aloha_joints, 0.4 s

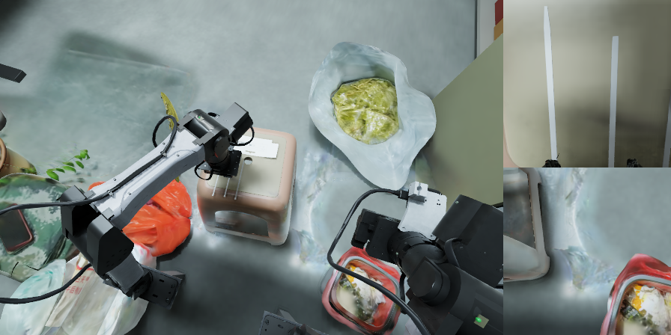R joints -14 77 100 -84 -6 -13, 277 -274 712, 49 0 -87, 1 -100 1, 93. L joints -22 107 97 -74 -2 -29, 349 99 540, 9 1 -100, 12 -99 0, 28. Camera 127 -57 1199, 36 12 -93, 32 -95 0
[-0.376, 1.875, 1.688, -1.293, -0.038, -0.501, 0.30, -0.239, 1.350, 1.746, -1.470, -0.110, -0.222, 0.99]

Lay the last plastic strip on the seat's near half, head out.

[-0.091, 1.619, 1.589, -1.183, -0.024, -0.111, 0.60, -0.239, 1.350, 1.746, -1.470, -0.110, -0.222, 1.00]
